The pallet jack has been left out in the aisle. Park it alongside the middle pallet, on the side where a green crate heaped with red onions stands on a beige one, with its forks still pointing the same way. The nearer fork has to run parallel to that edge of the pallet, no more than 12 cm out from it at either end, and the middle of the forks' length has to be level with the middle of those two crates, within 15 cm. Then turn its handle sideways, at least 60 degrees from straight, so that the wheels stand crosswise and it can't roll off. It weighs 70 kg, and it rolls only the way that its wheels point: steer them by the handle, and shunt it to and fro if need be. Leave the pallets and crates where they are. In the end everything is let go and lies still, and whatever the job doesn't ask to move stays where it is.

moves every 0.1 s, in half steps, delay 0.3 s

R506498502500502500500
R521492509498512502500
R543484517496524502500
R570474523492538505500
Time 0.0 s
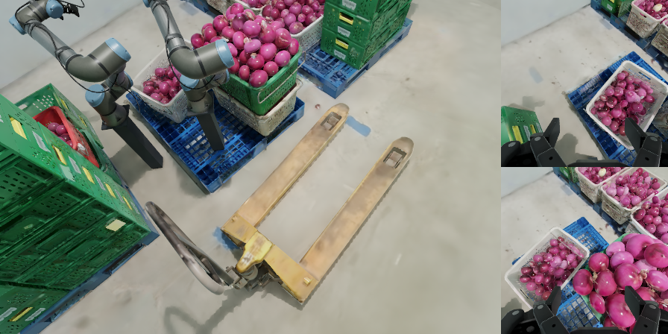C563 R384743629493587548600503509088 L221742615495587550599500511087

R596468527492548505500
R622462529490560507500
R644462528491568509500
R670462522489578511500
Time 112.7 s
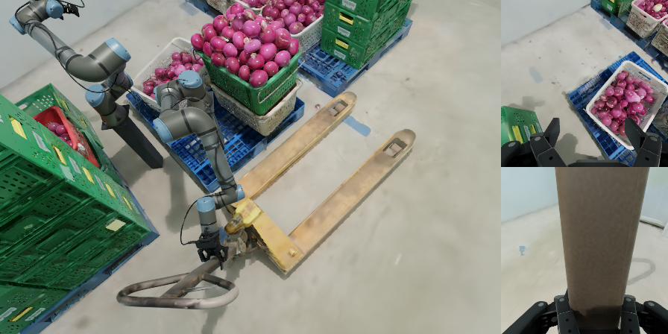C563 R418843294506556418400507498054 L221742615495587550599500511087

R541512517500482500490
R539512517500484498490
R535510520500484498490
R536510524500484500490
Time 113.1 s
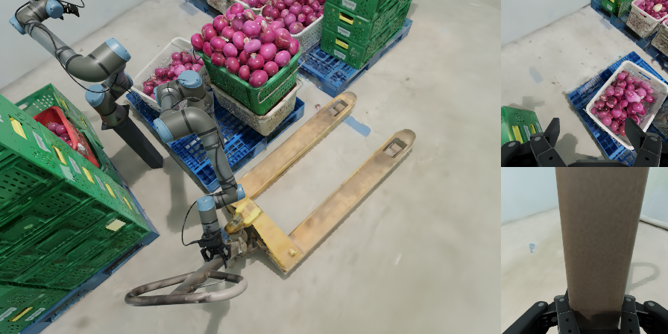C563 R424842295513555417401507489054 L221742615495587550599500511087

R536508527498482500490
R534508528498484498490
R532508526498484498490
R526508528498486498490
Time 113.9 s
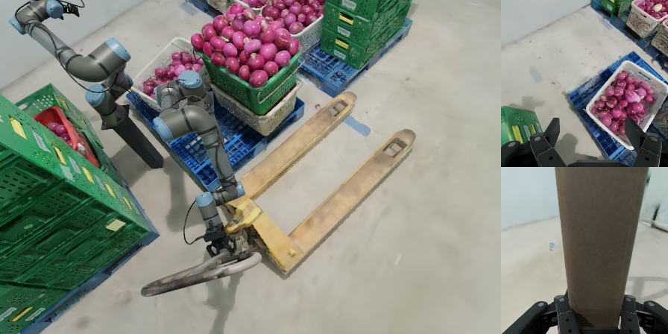C563 R433840301528549418404508472054 L221742615495587550599500511087

R510506533496492498490
R504504534494494496490
R503502538494494496490
R503504536494494496490
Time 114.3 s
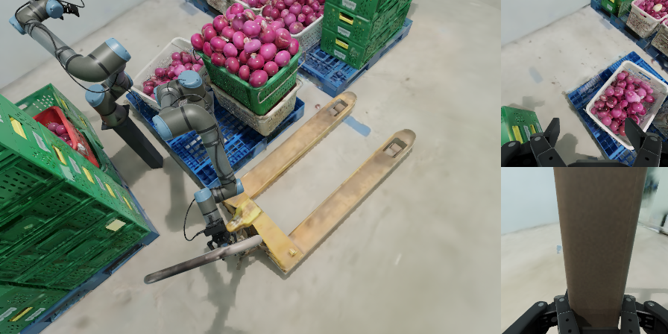C563 R435838306534545417406508466054 L221742615495587550599500511087

R500506532496494496490
R500506530494496496490
R498508528
R496508528496498498490
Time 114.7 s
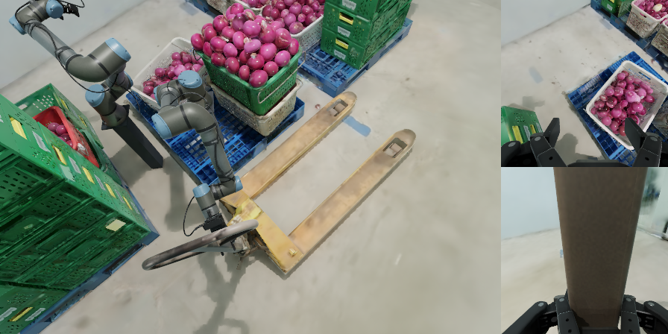C563 R434836311537539416407508463054 L221742615495587550599500511087

R498508526498498498490
R498508524496498496490
R499510520
R499508518498498498490
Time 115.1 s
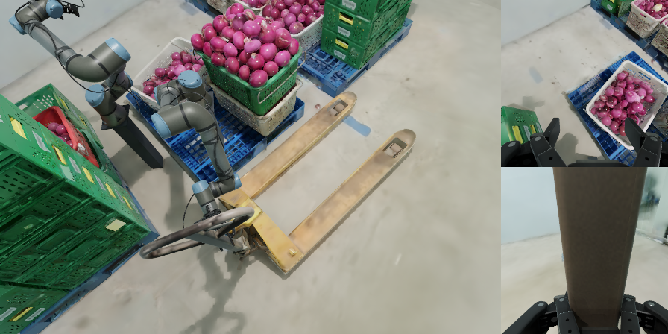C563 R433835316538535414408508462054 L221742615495587550599500511087

R499510518
R499510518498498498490
R499510516
R499510514
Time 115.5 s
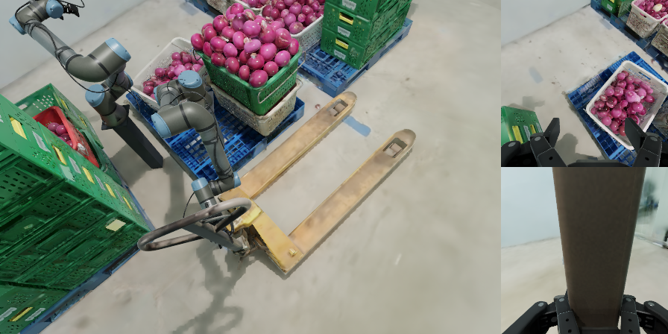C563 R432834318539531413408508462054 L221742615495587550599500511087

R501512512500498500490
R501510512
R501510512
R501510512500498500490
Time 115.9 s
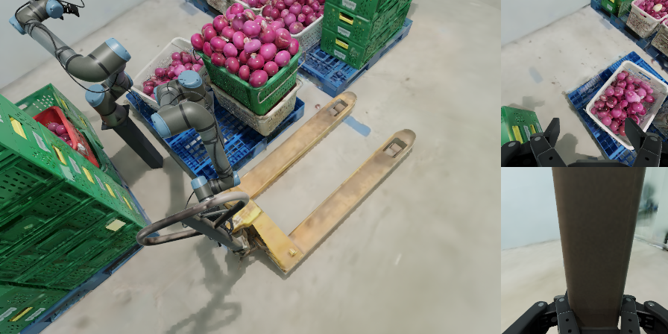C563 R431834320539529413408508461054 L221742615495587550599500511087

R501512508
R501510508
R501512508500498498490
R501512510
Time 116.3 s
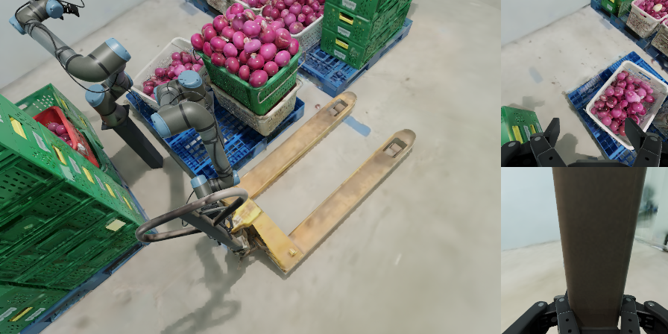C563 R431833322539528412408508461054 L221742615495587550599500511087

R501510508
R501512508
R501512510
R501512508
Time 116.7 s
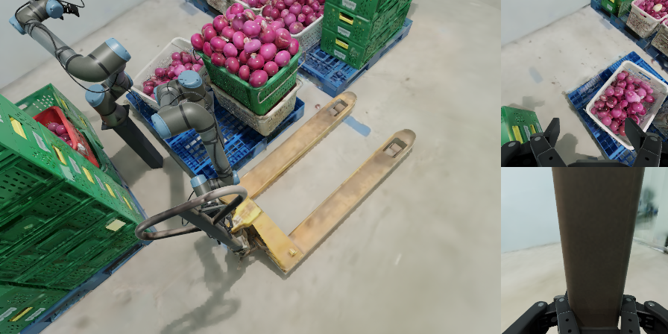C563 R430833322540526412408508461054 L221742615495587550599500511087

R501510508502500500535
R500510506502500500535
R499510508502500500535
R501506508502498500529
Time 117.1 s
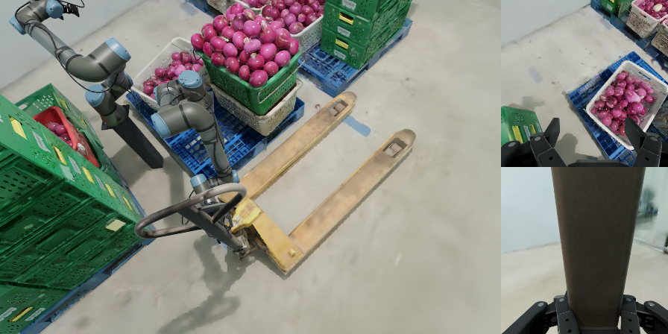C563 R430833323540526412408508461054 L221742615495587550599500511087

R501504508500498500516
R502502504
hold
R502504502
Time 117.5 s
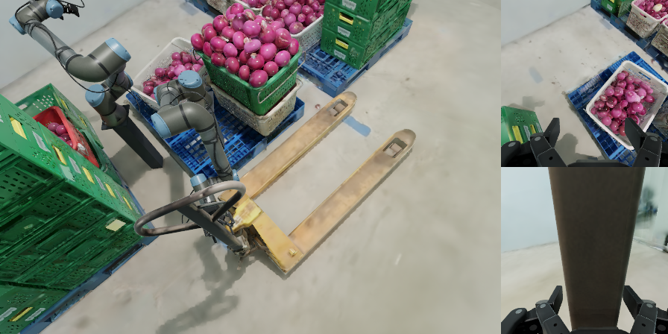C563 R430834324540527412408508461086 L221742615495587550599500511087

R502506502
R502506502
R502504502
hold
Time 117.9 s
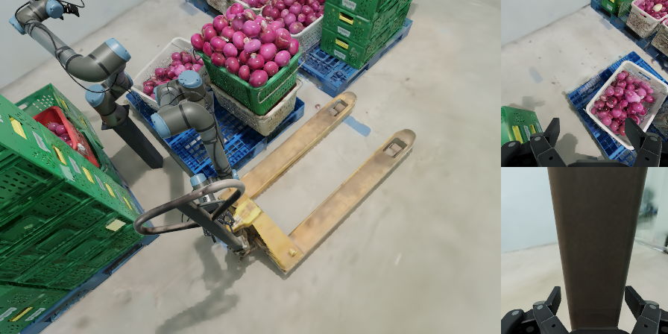C563 R430834324540526412408508461088 L221742615495587550599500511087

hold
R493492515
R474472550
R451444594
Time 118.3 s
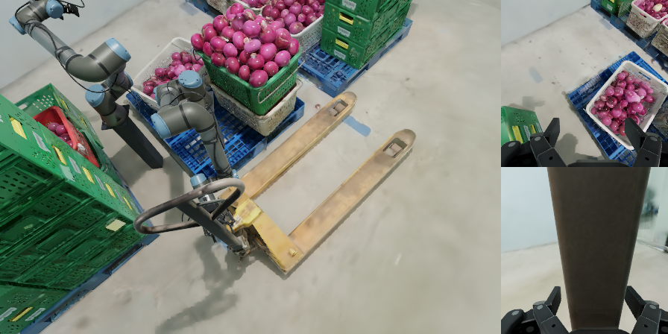C563 R430834324540527412409508460088 L221742615495587550599500511087

R435426623
R437430625
R454450591
R477474544
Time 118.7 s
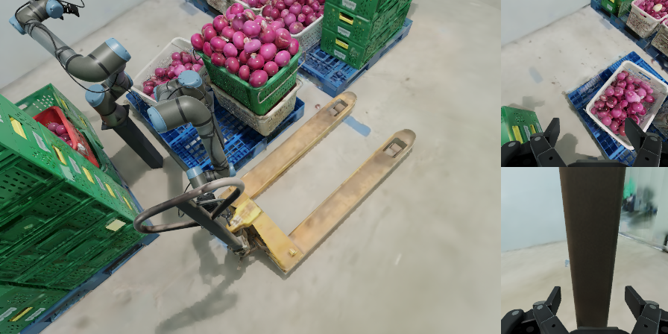C563 R424829336540527413409508460088 L221742615495587550599500511087

R493490511
R498494500
R500494500
R500496500
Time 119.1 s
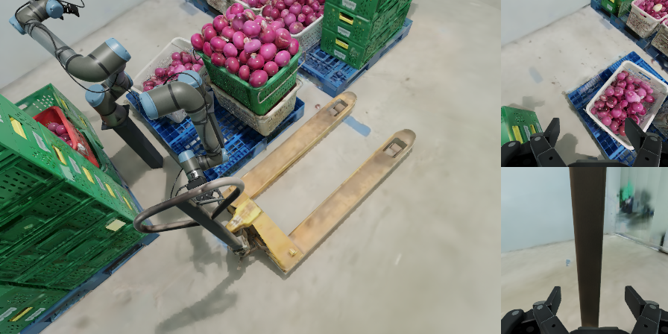C563 R417822350540527413409508460088 L221742615495587550599500511087

hold
hold
hold
hold
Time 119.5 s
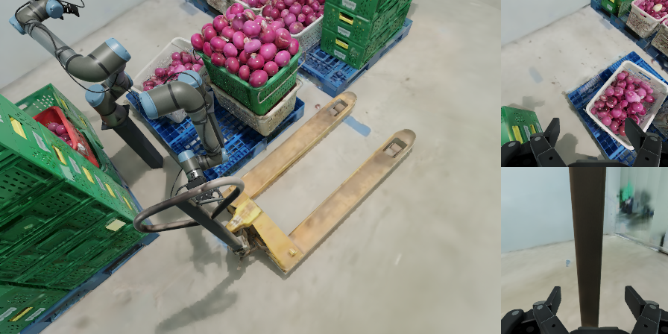C563 R417821350540527413409508460088 L221742615495587550599500511087

hold
hold
hold
hold
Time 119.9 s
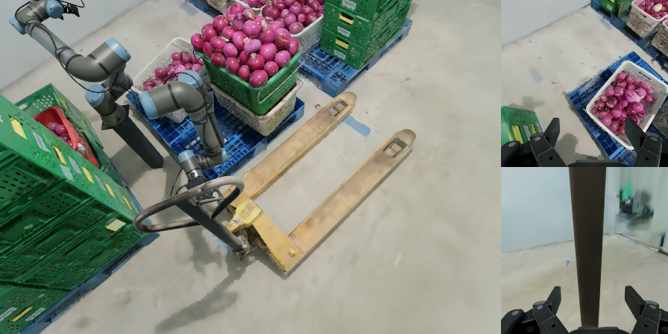C563 R417821350540527412409508460088 L221742615495587550599500511087

hold
hold
hold
hold
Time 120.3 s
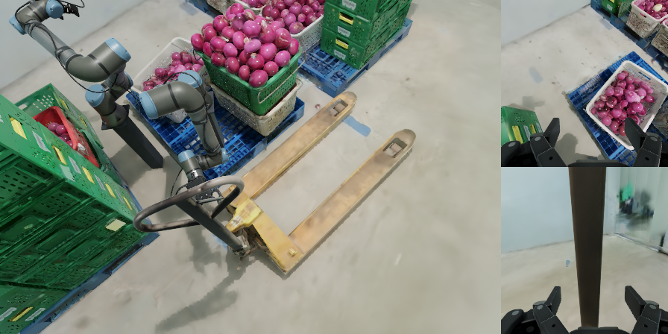C563 R417821350540527412409508460088 L221742615495587550599500511087

done
